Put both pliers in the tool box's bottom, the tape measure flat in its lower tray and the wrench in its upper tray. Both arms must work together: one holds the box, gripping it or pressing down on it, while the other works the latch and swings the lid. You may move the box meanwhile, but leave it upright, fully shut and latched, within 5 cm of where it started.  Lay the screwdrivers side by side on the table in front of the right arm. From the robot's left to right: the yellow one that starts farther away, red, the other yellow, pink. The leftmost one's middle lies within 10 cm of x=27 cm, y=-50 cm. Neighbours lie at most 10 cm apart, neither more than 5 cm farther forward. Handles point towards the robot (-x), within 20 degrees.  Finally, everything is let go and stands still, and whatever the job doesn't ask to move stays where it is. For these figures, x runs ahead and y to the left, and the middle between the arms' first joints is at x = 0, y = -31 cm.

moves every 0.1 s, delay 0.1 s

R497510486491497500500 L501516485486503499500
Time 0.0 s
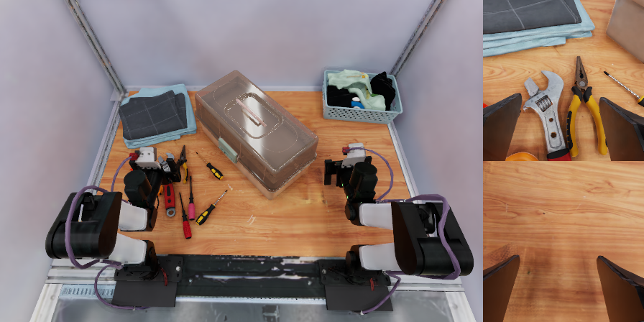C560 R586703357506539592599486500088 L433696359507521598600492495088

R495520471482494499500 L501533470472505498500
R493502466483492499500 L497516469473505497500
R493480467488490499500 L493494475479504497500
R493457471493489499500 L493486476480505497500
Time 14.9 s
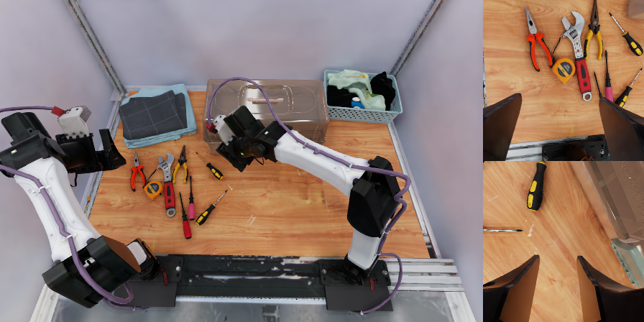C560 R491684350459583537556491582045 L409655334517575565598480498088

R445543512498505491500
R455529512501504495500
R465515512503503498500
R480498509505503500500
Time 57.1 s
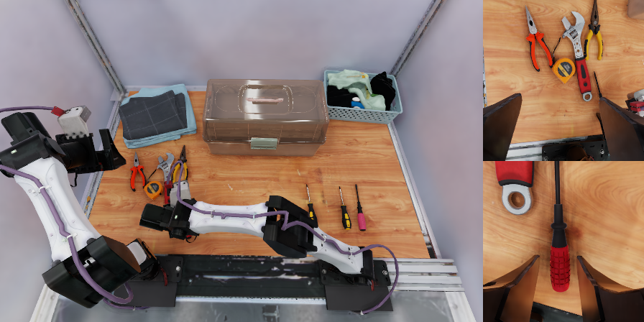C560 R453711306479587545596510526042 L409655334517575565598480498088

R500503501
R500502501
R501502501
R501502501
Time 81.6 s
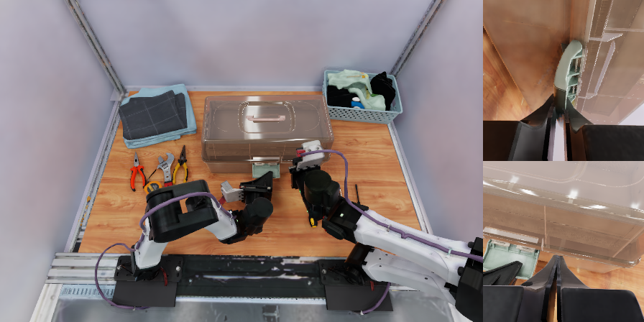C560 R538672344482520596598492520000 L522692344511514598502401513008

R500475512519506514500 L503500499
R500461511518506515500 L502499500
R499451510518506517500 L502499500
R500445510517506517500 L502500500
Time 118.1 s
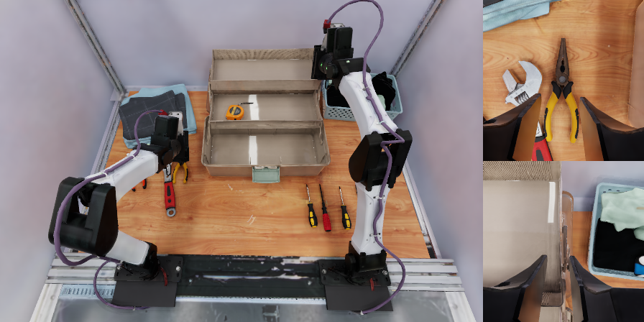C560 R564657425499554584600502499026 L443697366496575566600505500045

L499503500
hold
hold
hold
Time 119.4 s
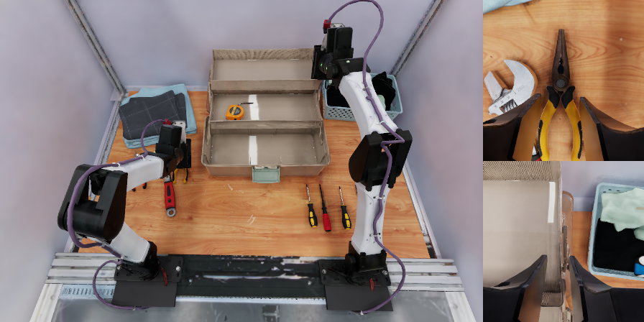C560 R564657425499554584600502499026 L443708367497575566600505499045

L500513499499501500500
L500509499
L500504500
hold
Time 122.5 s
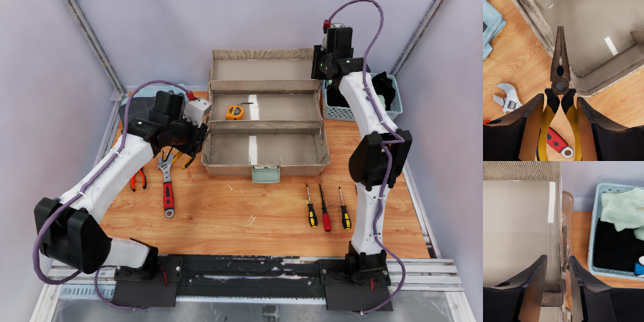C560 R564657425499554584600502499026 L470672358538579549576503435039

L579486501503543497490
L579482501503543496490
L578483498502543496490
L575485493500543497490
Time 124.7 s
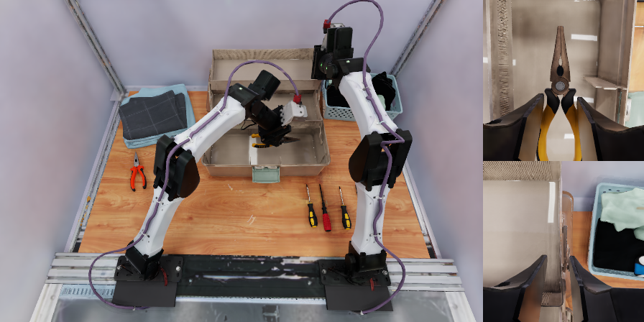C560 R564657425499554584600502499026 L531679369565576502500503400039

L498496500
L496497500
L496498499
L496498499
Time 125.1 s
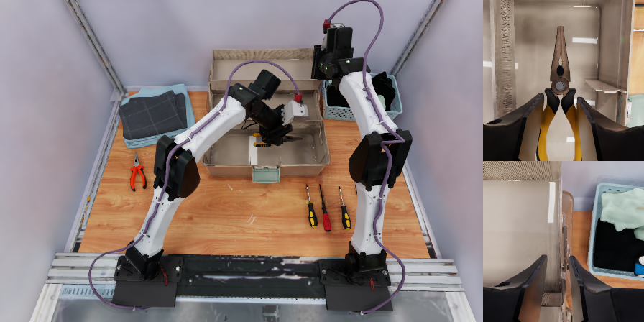C560 R564657425499554584600502499026 L532679369566575502499503400039

L496497500
L497496501
L498495501
L499497500
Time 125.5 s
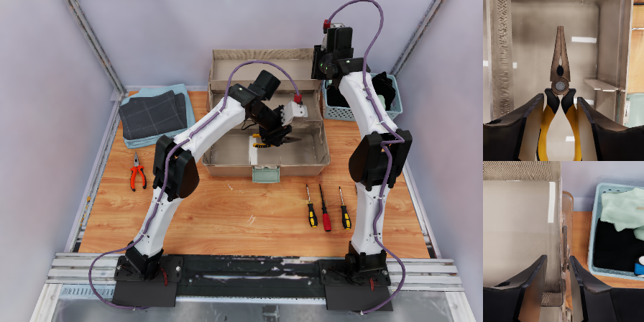C560 R564657425499554584600502499026 L531679368566575502499503400039

hold
hold
L499503500
L499503500
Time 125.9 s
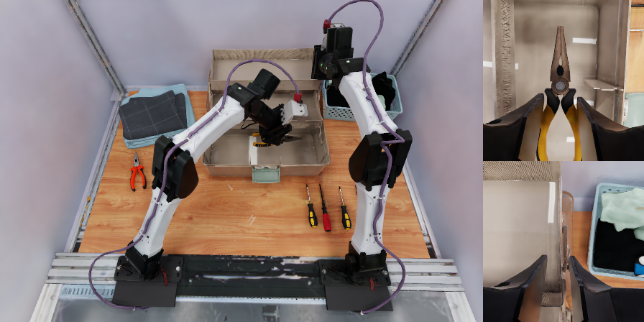C560 R564657425499554584600502499026 L531678368566575502499503400039

L499503500
L499502500
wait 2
L503504505502500499490
L507507509504500497490
L507517509504500497490
L505523507504500498490
L504525506503500498490
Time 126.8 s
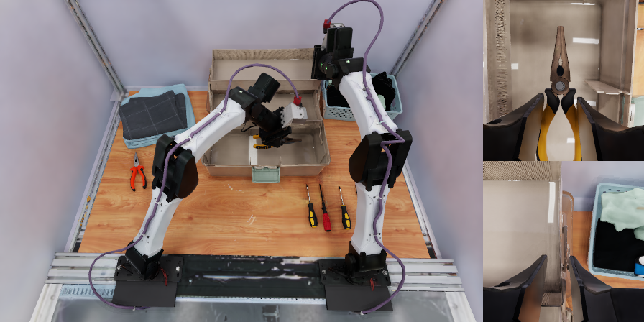C560 R564657425499554584600502499026 L532685368566575502499503400039

L504523507504500497490
L504522508505500497490
L504522507504500497490
L504520506504500498490
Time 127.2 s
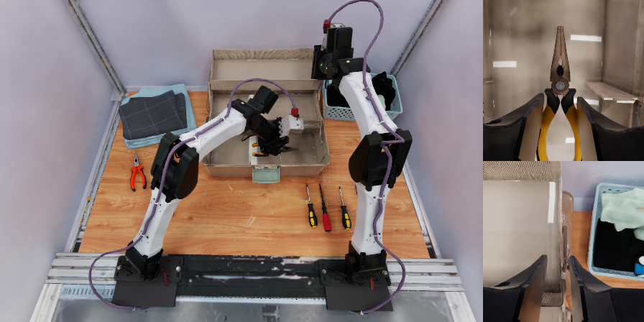C560 R564657425499554584600502499026 L531695368565576501499502400039

L504519506503500498490
L504518507503500498490
L503518507503500498490
L503519506
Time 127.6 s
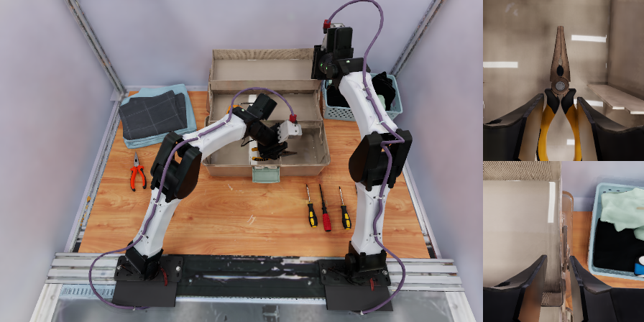C560 R564657425499554584600502499026 L531700368566575502499503400039

L502521505501500500490
L500522503
L500522502500500501490
L499522501
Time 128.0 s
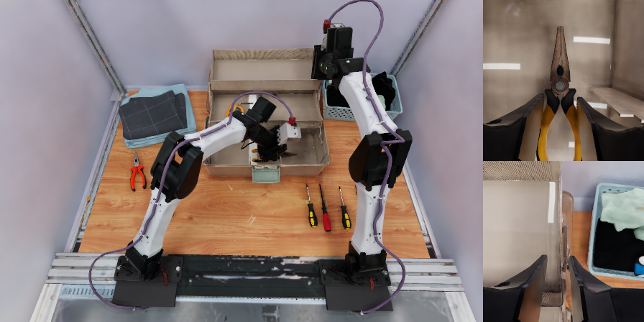C560 R564657425499554584600502499026 L531703368567574503499504400039

L499518502
L500515503
L500514503
L500515503499500501514
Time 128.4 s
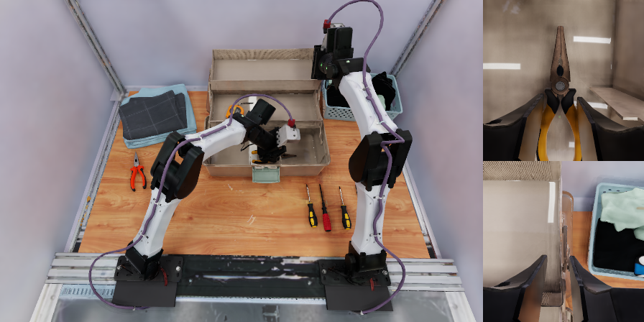C560 R564657425499554584600502499026 L531704368567574503499504400039

L499515502499500502512
L499515502499500502511
L498516500498499502500
L498515500497499502500
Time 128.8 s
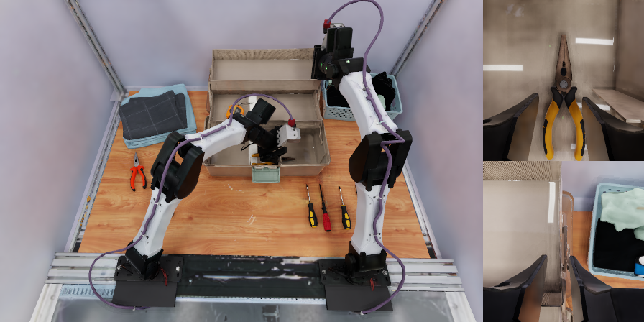C560 R564657425499554584600502499026 L532705368567574504499506400050

L497512499498499502500
L498508498
L500503498
hold
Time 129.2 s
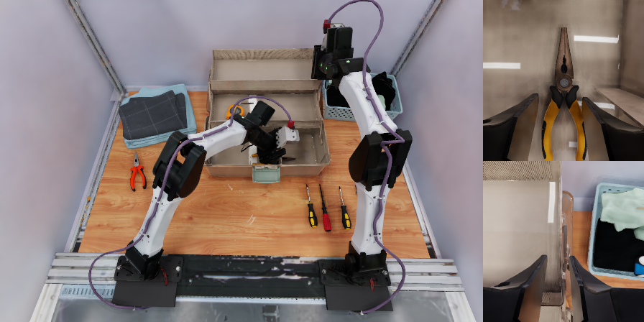C560 R564657425499554584600502499026 L531707369566575503499504400050

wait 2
L495497495497500503500
L491493490495500505500
L491479490495500505500
L493464491496500504500
L497449495
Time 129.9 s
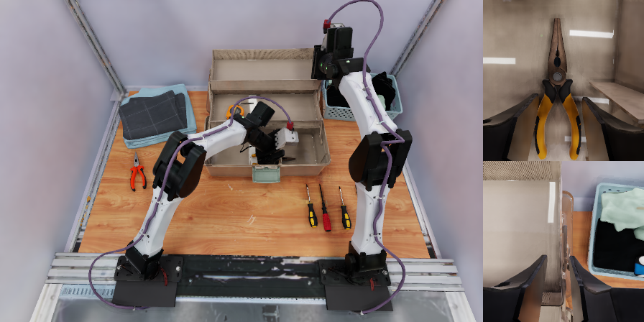C560 R564657425499554584600502499026 L529707367563578500500500400050

L498441496499500500500
L497437494
L496434492
L496429495501499498500
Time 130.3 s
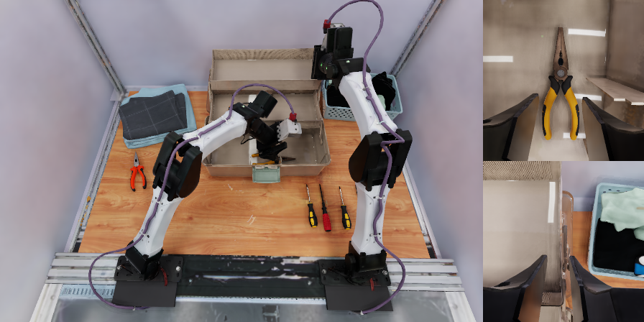C560 R564657425499554584600502499026 L530695368563578500500500400050

L496426497503498497500
L482424499504490496500
L468421501504482495500
L439438493500469498500
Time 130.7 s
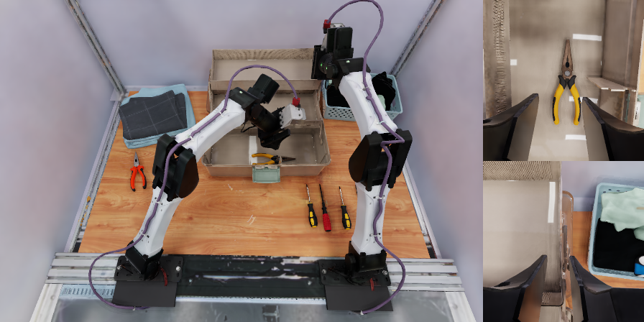C560 R564657425499554584600502499026 L529680369564576505504503400050

L417453488496459500500
L403471485494451501506
L404479490495447501506
L409486493496445501508
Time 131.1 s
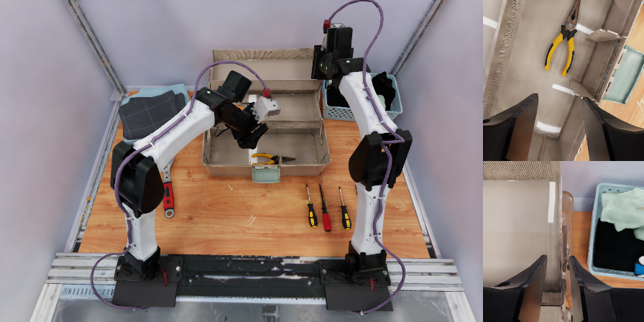C560 R564657425499554584600502499026 L501673362554581523543497410055

L411489494496445501500
L413489494498446501506
L413488494499447501500
L416487499502452500505
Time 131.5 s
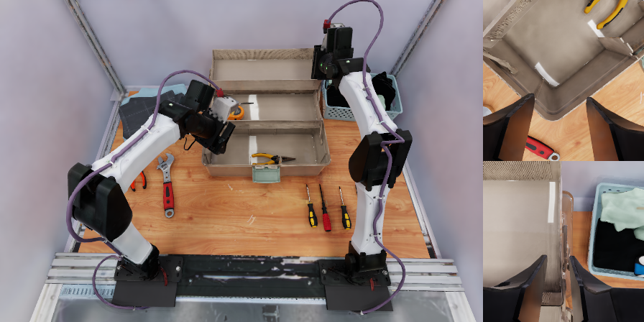C560 R564657425499554584600502499026 L474674359533585541582496443062

L420488502504457500500
L420500503504463500500
L420511504503469500500
L419522504503473501500
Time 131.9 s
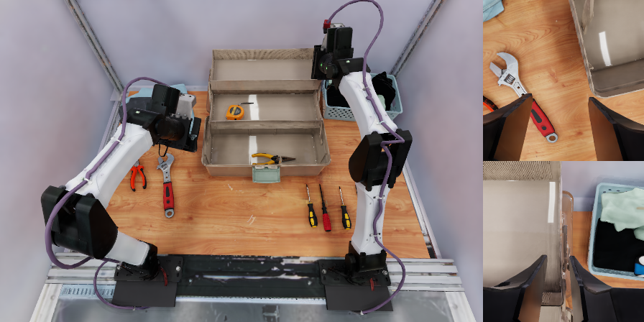C560 R564657425499554584600502499026 L449676359514586550598497479064

L419527505503476502500
L421529505504478502500
L421529505504479503500
L426529503503481503500
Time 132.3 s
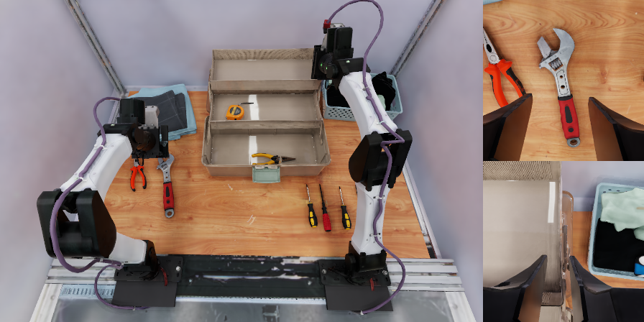C560 R564657425499554584600502499026 L423688357498587548600497508064

L432531501500483502500
L451527500498488502500
L466519500499493501500
L484507502
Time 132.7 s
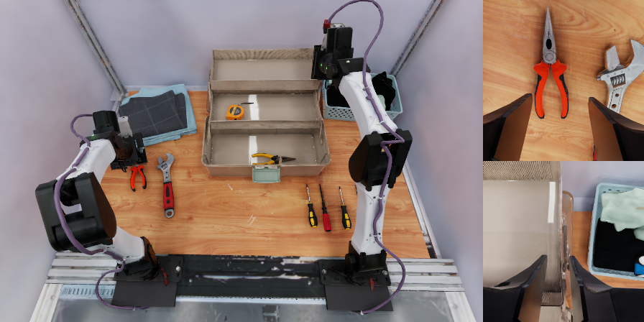C560 R564657425499554584600502499026 L404699355489589544596499527064

L492499503
L496497503
L498497502
L498498501
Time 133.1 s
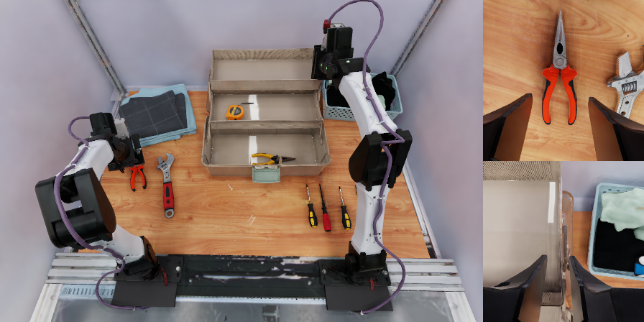C560 R564657425499554584600502499026 L403699356488589545596499527064

L498498500
L499498500
L499498500
hold
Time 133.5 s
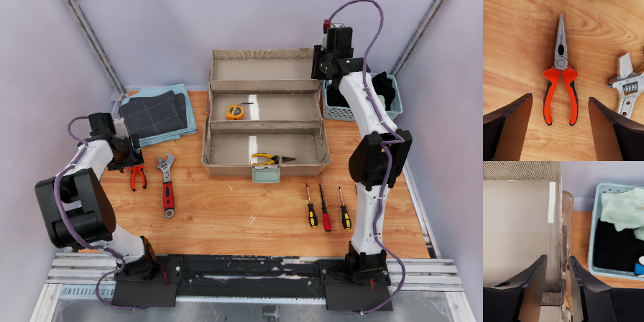C560 R564657425499554584600502499026 L403699356488588545597499526064

hold
hold
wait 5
L498503504503499501500
L497507509505500502500
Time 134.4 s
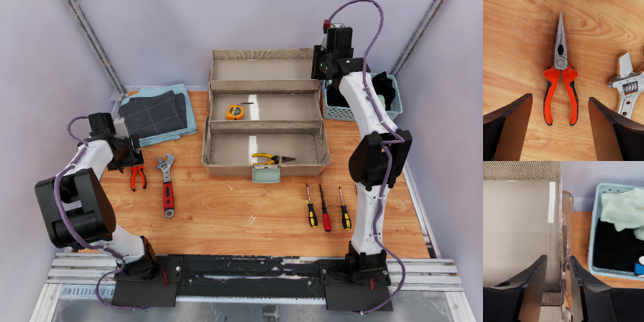C560 R564657425499554584600502499026 L403699356488588545597499526064

L498516506504500502500
L498522504
L499525502501500501500
L499527501
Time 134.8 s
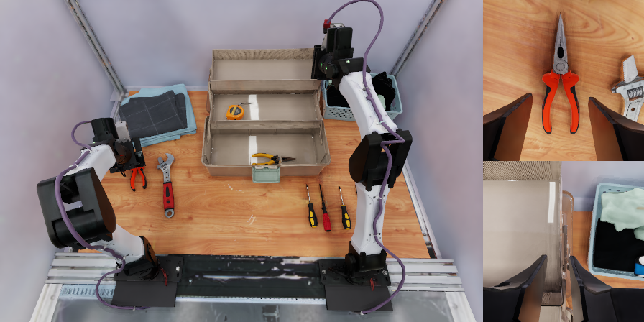C560 R564657425499554584600502499026 L403704356488587548597500526064

L499526501498500500500
L500525498497500499500
L500518499
L500512500
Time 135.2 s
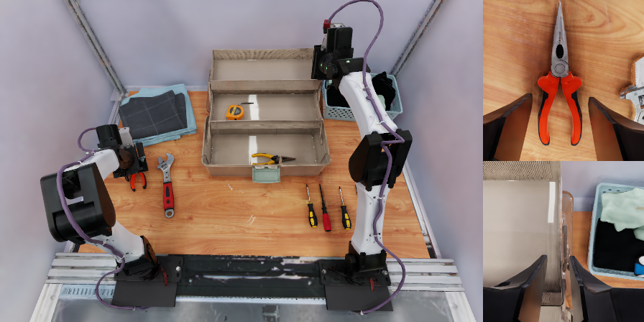C560 R564657425499554584600502499026 L403711355488588546597499526064

L500507501
L500506501
L500506500
L500506499
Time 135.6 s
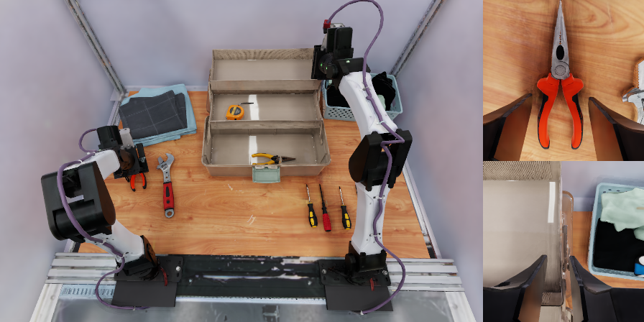C560 R564657425499554584600502499026 L403711355488588546597500526064

L500504499499500500468
L500501500499500500468
L500500500500500500476
L500500500500500500485
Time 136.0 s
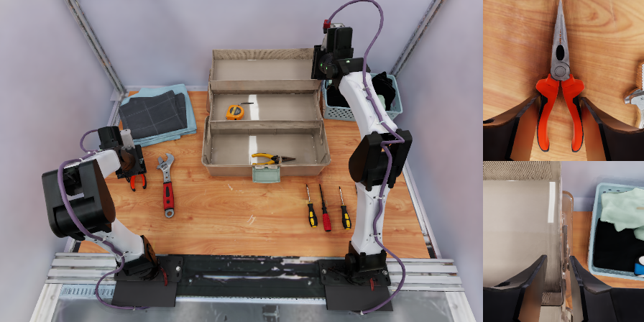C560 R564657425499554584600502499026 L403712355488588546597500526047

L500500500500500500485
L500500500500500500485
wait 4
L504497490495500499490
L507494480490500497490
L508476480490501497490
L508457480490502497490
L514438487494507498490
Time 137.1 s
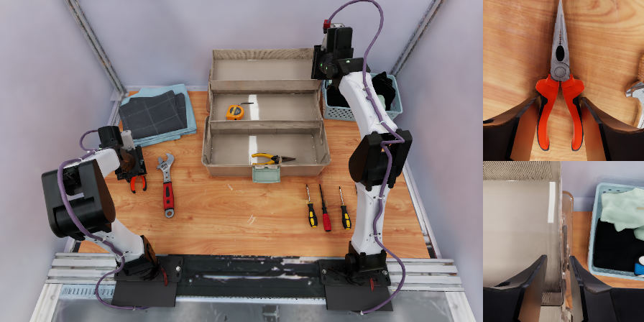C560 R564657425499554584600502499026 L405711351491592538597499525047

L519422496500512499490
L532417500503519500490
L544419498503525499490
L556426499503531499490
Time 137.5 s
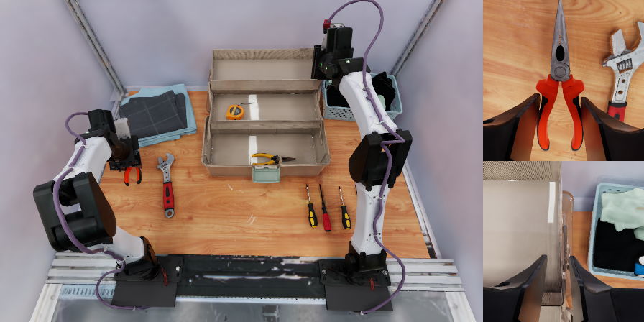C560 R564657425499554584600502499026 L409690353495591541599499513047

L559431500504535499490
L565443501505540499490
L569452502505544499490
L576466499503549499490
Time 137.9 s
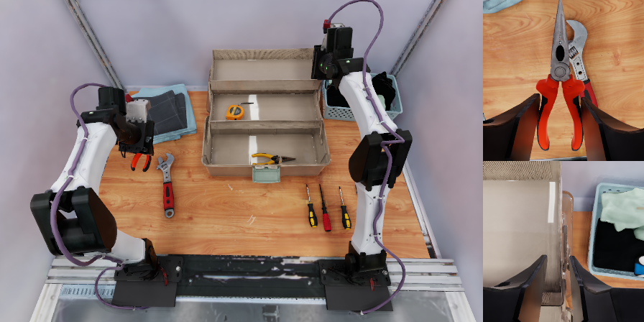C560 R564657425499554584600502499026 L427675357511589543597499477047

L580476498502553499490
L581487497500555499490
L581493495498556499490
L579492493497556498490
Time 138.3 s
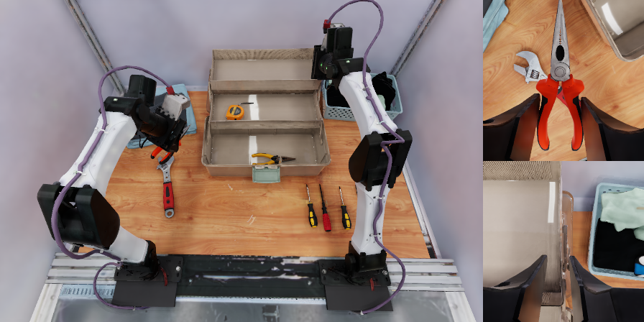C560 R564657425499554584600502499026 L451672358531590532573499431047

L578489492497557498490
L580486498500554497490
L581485503501550496490
L575491508503540495490
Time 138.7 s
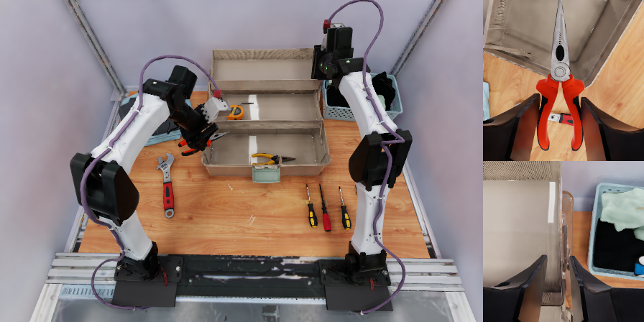C560 R564657425499554584600502499026 L475672362543590511528498404047

L568496512504530495490
L549507505501519496490
L536513500499512497490
L524512495497507498490
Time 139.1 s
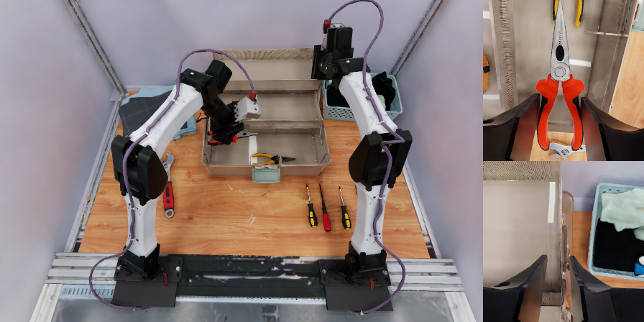C560 R564657425499554584600502499026 L492677367546589502504500400047

L520507496498504498490
L516500496499503497490
L514494496500503496490
L511489496501502496490
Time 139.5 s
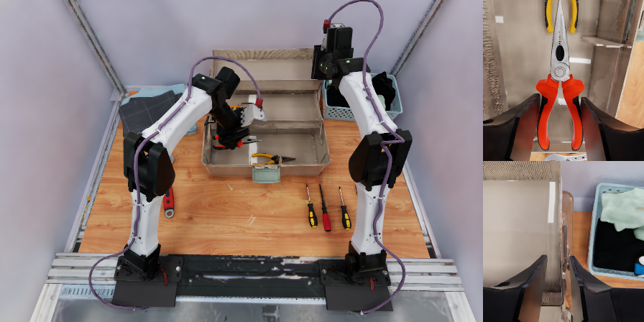C560 R564657425499554584600502499026 L494682367544590498502497400047

L510488495501502496490
L510488495501502496490
L510488495500502496490
L509488495500502496490
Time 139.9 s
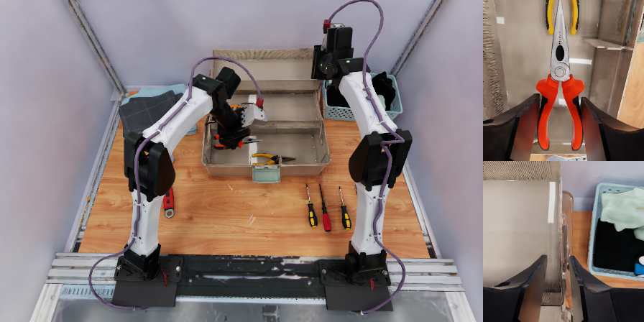C560 R564657425499554584600502499026 L495681367545589498501497400047

L507489496501501497490
L503492497
L500495497
L499495498
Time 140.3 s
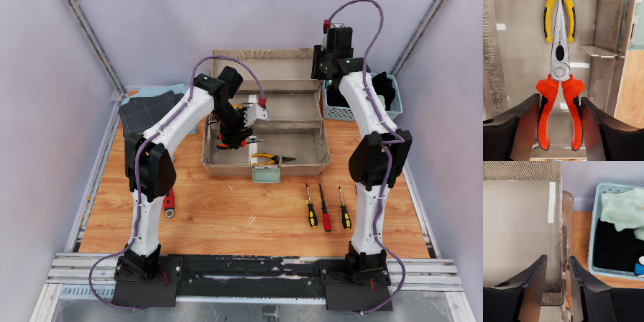C560 R564657425499554584600502499026 L498680367547588498500498400047

L498495499
L498495499
L498495499
L498495499
L498495499
L498496499
L498497499
hold
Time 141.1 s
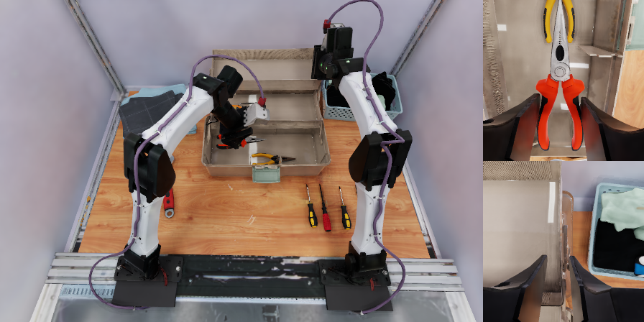C560 R564657425499554584600502499026 L497678366548588499500499400047

hold
L499503500
L499503500
L499503500
L499503500
L499503500
L500503500
L499503500
L503508506502500499490
L506513511504500497490
L506523511504500498490
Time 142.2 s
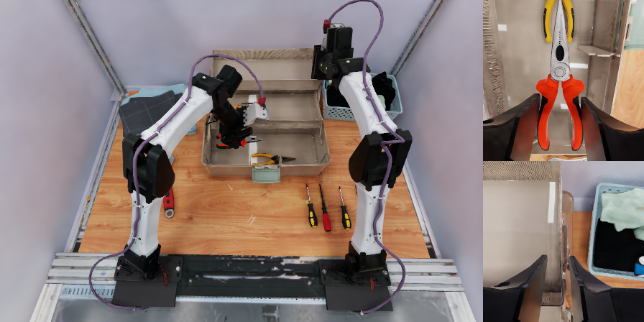C560 R564657425499554584600502499026 L497680366548588498500498400047

L505528511505500498490
L505530510505500497490
L504530510505500497490
L504529510505500497490
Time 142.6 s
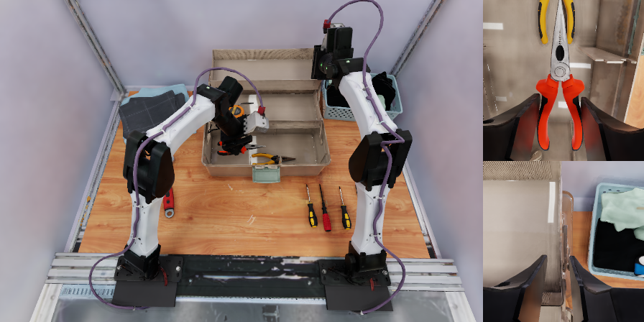C560 R564657425499554584600502499026 L497691365547588497500497400047

L504528510505500497490
L504527509504500498490
L503526507504500498490
L504523508504500498490
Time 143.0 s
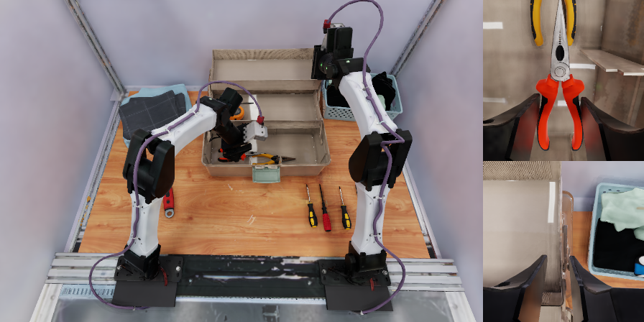C560 R564657425499554584600502499026 L497699365547588498500497400047

L503524508503500498490
L502523508
L502524508502500499490
L501526504500500500490
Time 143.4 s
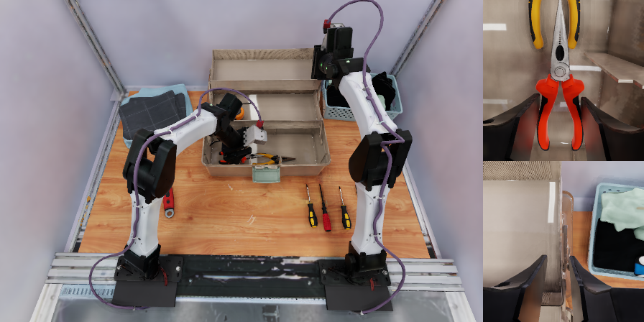C560 R564657425499554584600502499026 L497704366548588499500499400047

L500527501499500501490
L500525501
L499523501
L499520502
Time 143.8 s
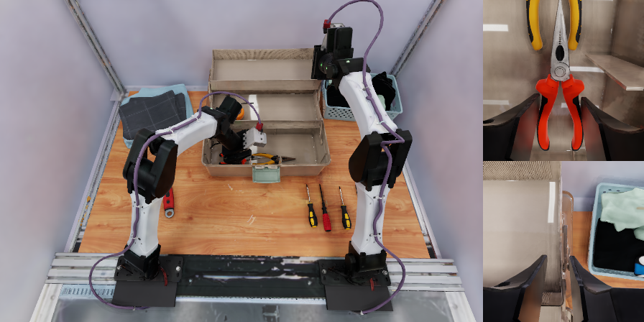C560 R564657425499554584600502499026 L497706365548587500500500400047

L499519503
L499519502498500501514
L499519501498500502512
L499517500498500502511
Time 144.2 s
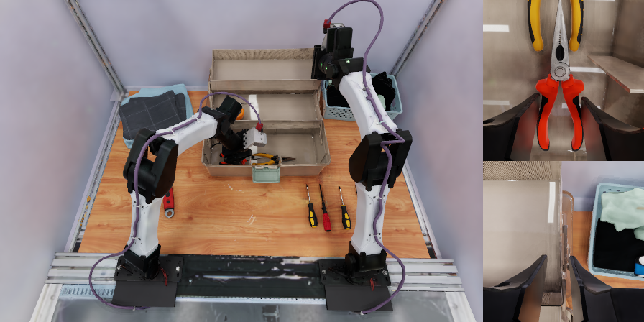C560 R564657425499554584600502499026 L498707366549587500500500400058

L499514499
L498509499
L498504499
L498500499
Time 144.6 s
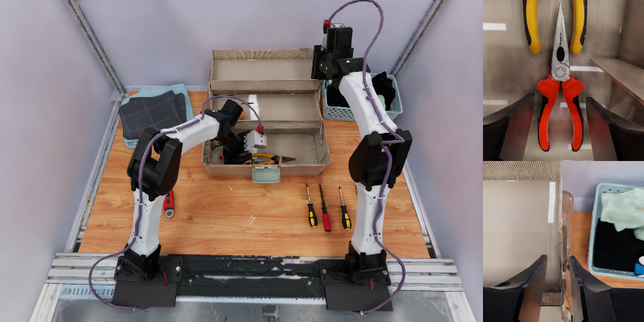C560 R564657425499554584600502499026 L498711366548588499500498400059

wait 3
L496494494497500502500
L492489488495500503500
L492476488494500503500
L495462491496501502500
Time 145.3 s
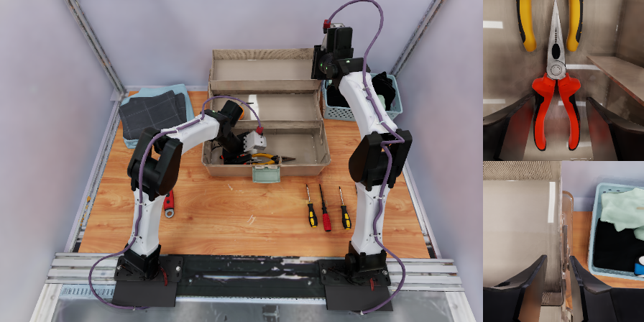C560 R564657425499554584600502499026 L497711364546589496500496400059

L496449492497501502500
L498441495
L498437495
L497434494
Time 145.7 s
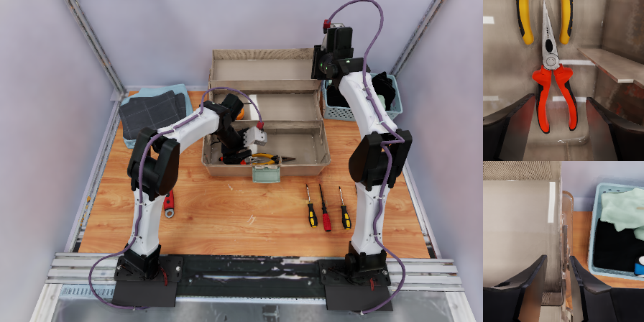C560 R564657425499554584600502499026 L496702364544589493500492400059

L497432494
L497432493501501498500
L500425499504496492500
L502420503506492486500
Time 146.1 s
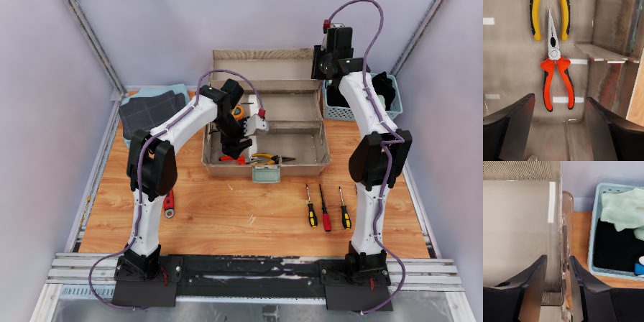C560 R564657425499554584600502499026 L497687365545589494500493400059

L506425500503482478500
L508428496500474471500
L511442489495468466500
L516456484491466463500
